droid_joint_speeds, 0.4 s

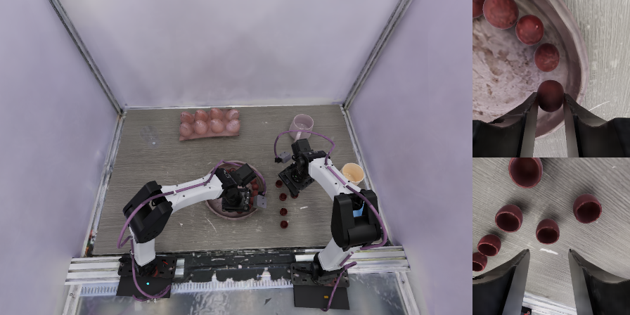R joints 13 99 68 -50 -4 -27, 303 -240 69, 13 11 -99, 64 -77 1, 47. L joints -52 108 76 -45 10 42, 226 14 56, -1 -27 -96, -100 6 -1, 30. Camera -105 -13 1002, 50 2 -86, 5 -100 0

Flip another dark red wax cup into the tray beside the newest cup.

[0.00, 0.01, 0.01, -0.01, 0.00, 0.01, 0.46, 0.00, 0.00, 0.00, 0.00, 0.00, 0.00, 0.74]
